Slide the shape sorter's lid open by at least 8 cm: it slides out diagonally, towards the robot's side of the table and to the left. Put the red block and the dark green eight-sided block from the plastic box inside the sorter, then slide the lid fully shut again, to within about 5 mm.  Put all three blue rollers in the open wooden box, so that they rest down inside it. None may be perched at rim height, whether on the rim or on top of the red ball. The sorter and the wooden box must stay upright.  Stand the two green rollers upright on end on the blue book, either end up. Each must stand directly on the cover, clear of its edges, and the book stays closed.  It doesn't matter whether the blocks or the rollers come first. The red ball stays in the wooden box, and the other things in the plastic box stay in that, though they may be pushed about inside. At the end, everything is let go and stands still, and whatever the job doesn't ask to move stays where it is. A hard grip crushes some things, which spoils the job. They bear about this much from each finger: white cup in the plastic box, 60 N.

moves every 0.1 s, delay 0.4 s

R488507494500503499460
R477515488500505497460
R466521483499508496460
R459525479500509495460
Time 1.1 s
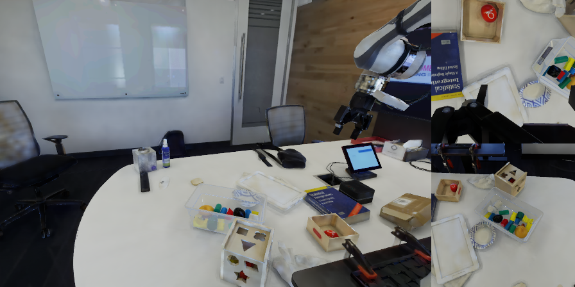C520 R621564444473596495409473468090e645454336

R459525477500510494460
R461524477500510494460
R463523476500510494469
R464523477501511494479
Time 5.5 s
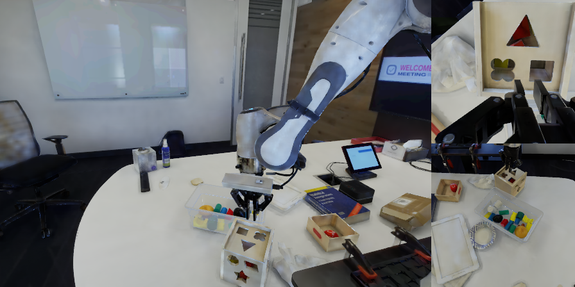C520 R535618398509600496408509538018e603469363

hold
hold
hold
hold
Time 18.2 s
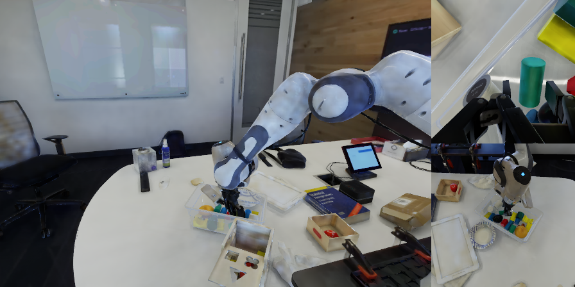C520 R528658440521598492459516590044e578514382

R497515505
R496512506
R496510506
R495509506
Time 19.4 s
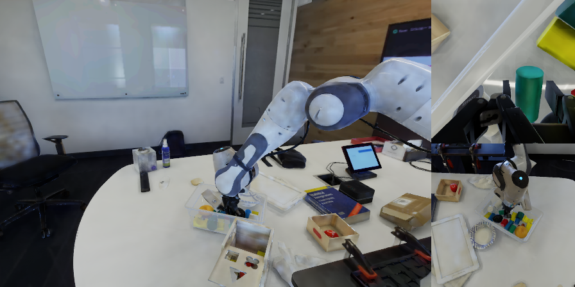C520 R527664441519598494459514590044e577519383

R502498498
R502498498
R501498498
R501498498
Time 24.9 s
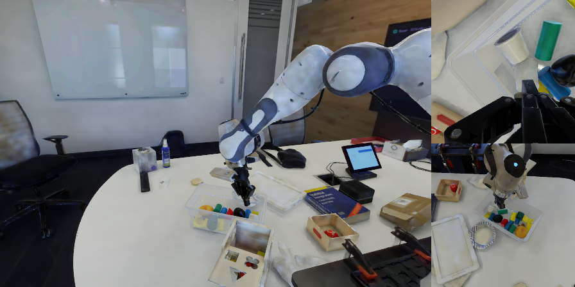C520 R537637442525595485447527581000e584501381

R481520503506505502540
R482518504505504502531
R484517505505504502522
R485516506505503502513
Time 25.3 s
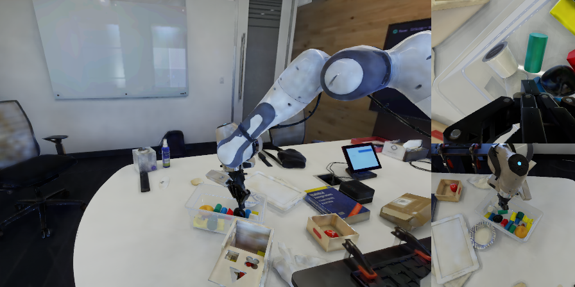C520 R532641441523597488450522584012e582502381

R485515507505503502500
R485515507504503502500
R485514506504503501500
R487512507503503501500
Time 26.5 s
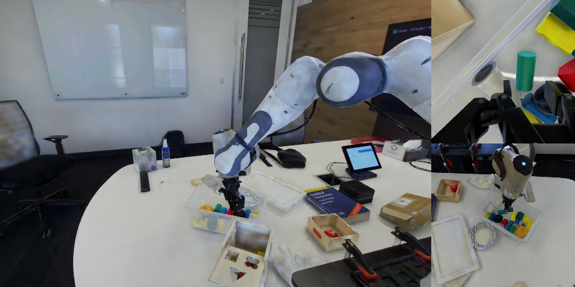C520 R527646441519598493455515588043e579506380

R499501502
hold
R501497500
R501498499
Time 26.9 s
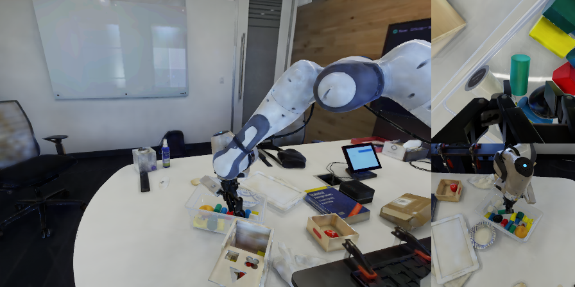C520 R525648442519598495455513588043e578508380

R502498498
R502498498
R502498498
R502498498
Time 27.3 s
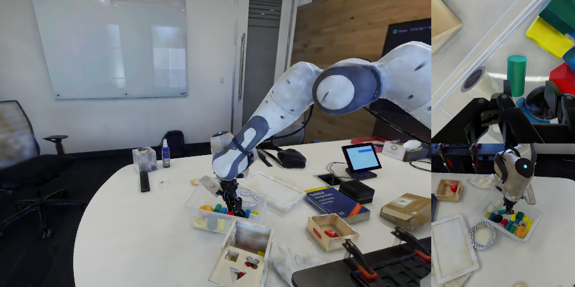C520 R524648442518598495455513588043e578509380

R502498498
R502498498
R502498498
R502498498
R502498498
R502498498
R502498498
R502498498
R501499499
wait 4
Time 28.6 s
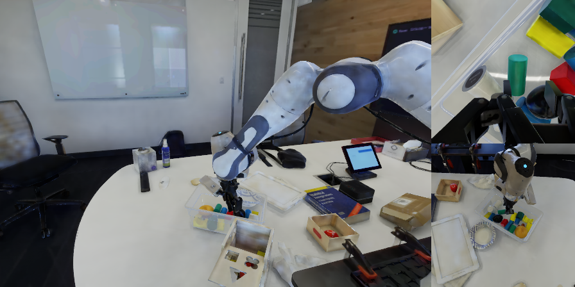C520 R525648442519598495455513588043e578508379

R502510497498500499500
R504519495497501499500
R504527495497501499500
R503532497
R501529500
R498527502
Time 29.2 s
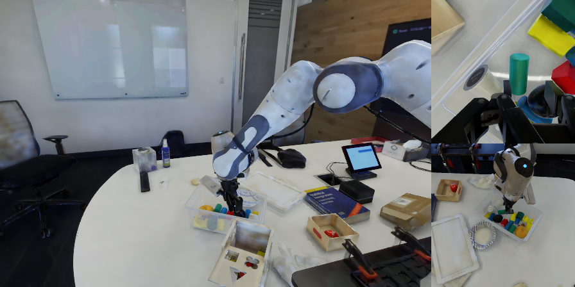C520 R526648441519598494456514589043e578509380

R495523505
R493521506
R492520506501499502500
R492520506501499503500
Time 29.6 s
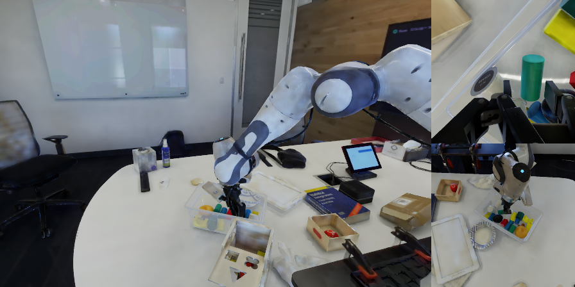C520 R530654439522597491457518589043e578511380

R492520507501499503500
R492520507502499503500
R493519506
R493519505
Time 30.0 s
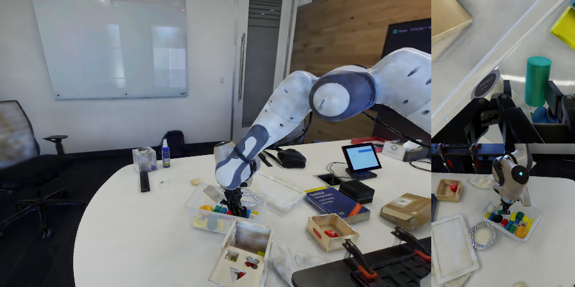C520 R530657438522597491458518589043e577513381

R493517505
R492514506
R491511507
R491510507
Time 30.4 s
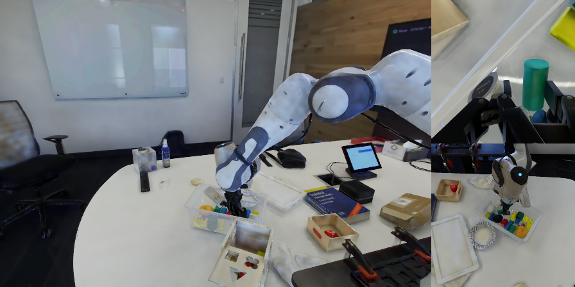C520 R531659438521597491458517589043e577514381

R492509506
R495508504
R497505503
R499502502
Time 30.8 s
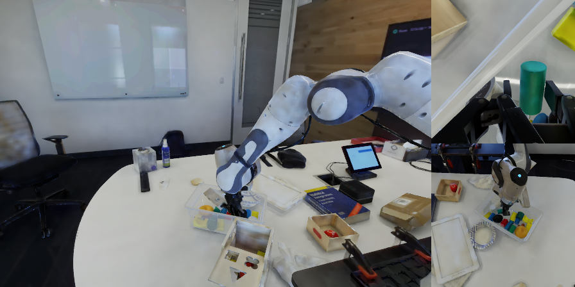C520 R530661439520598492457516589043e577515381

hold
R500497500
R500497499
R501498498
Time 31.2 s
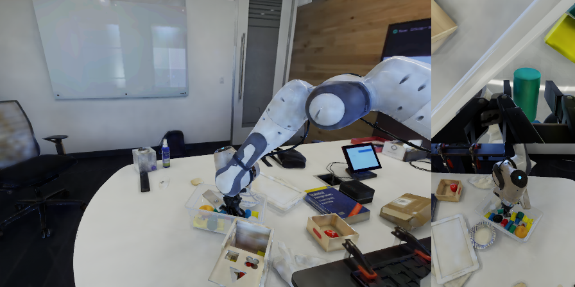C520 R529663440519598493456515589043e576518382

R501498498
R502498498
R502498498
R502498498
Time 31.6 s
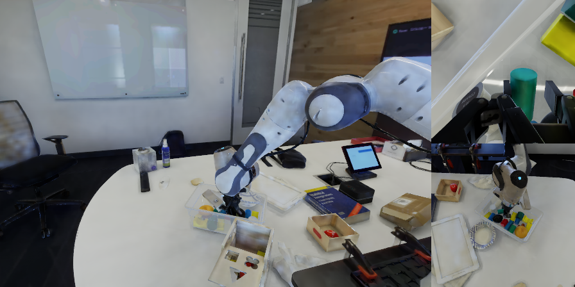C520 R528663440519598493456515589043e577518382

R502498498
R502498498
R502498498
R502498498
R502498498
R502498498
R502498498
R502498498
R501498499
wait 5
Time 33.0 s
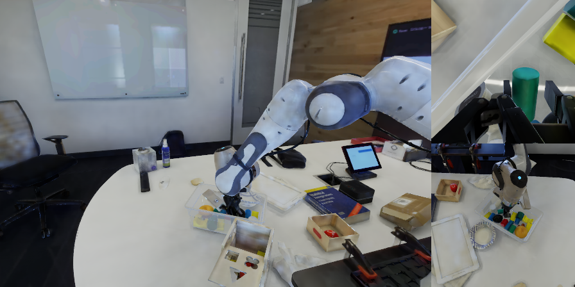C520 R529663440519598492456515589043e577518382

R500501500500499499460
R500501500500499499460
R499501500500499500460
R499501501500500500469
R499501502500500500473
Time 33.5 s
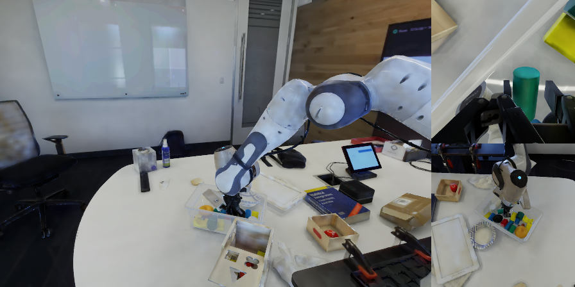C520 R529663440519598492456516589041e577517382

R499501502500500500473
R499501502500500500473
hold
hold
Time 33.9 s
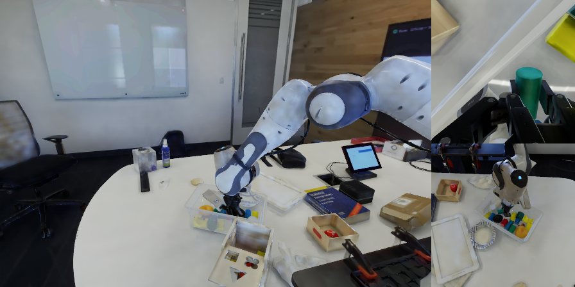C520 R529662439520598492456516588028e577516382

hold
R499501502
R501492500
R502484499
R503460498
R504438498
R513429499497496498490
R523429499494492497490
R535443501489487496490
R543458504486483495490
R547469509484481494490
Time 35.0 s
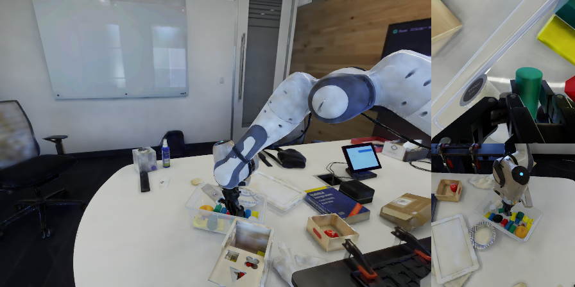C520 R527651441519598491455517588028e578511381

R546474511484479494490
R541475514484479495490
R537475515484478495490
R535475516484478495490
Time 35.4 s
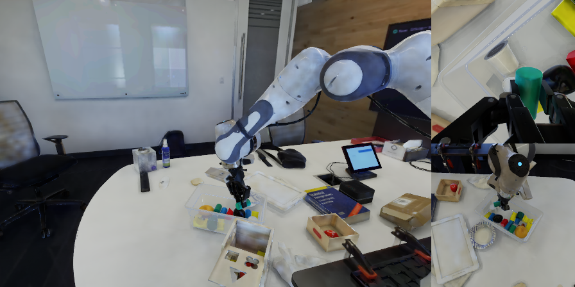C520 R537635442526595482444530577028e583502381

R535477518484478495490
R536483519484478494490
R537488521485478494490
R538494523485478494490
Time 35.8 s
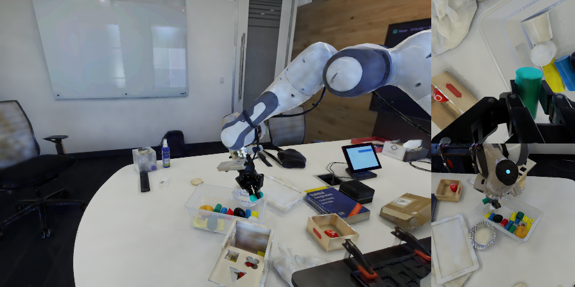C520 R550627446536589472432546557028e587501385

R538498523485478494490
R539501524484478494490
R540502525484478494490
R541505526485478493490
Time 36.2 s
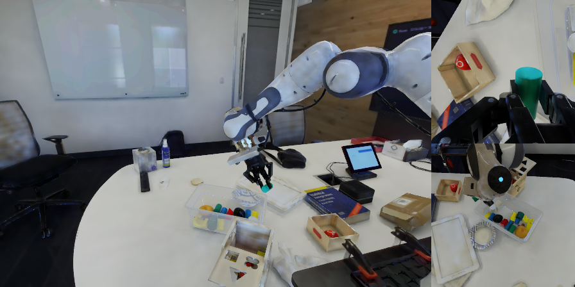C520 R561620450548581466424557531028e590503389

R541507527485478493490
R542509527485478493490
R543509527485478493490
R544509528485478493490
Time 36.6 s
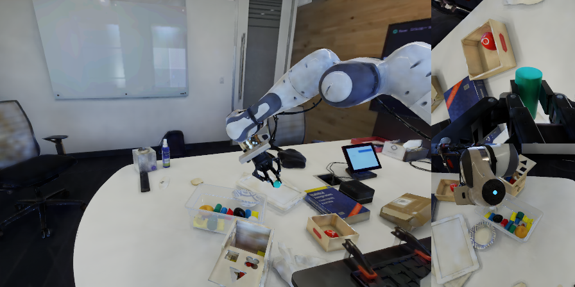C520 R574618455559572464424565503028e591509393

R545508528485478493490
R545507528485477493490
R545506528485477493490
R544506527485477493490
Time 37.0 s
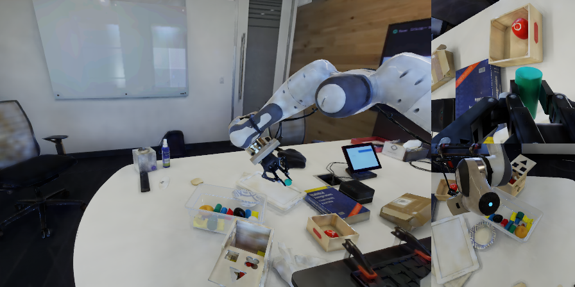C520 R587619460571562466430567475028e591516396

R544506526485477493490
R545507526485477494490
R546508526485476494490
R547510525485476495490
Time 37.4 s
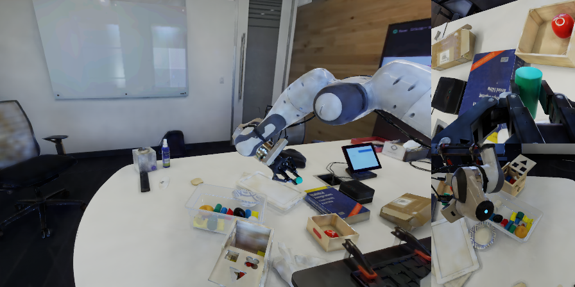C520 R600620467581552472442564449028e592520397

R547510524485476495490
R546512522485476495490
R545512521485475495490
R544512520484475495490
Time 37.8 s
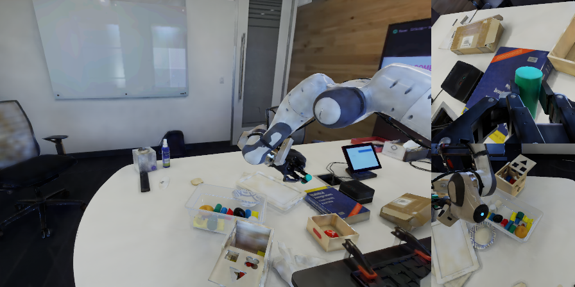C520 R612621473589543482458556428028e593521398

R543513519484475496490
R542513518483476496490
R541514518483476497490
R540515517483476497490
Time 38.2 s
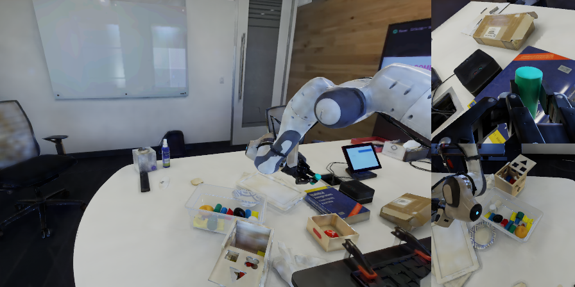C520 R626624480594535495479544413028e595521400

R539517516483476497490
R536517514483477498490
R531516512485480498490
R524514509487482499490
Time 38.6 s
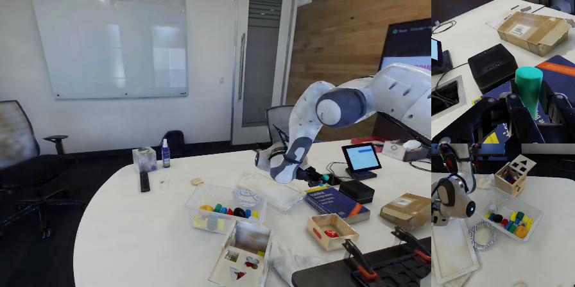C520 R639629486595529510502529404028e597521401

R514510506491487501490
R510509504492489501490
R507509504493490502490
R507509504494490502490
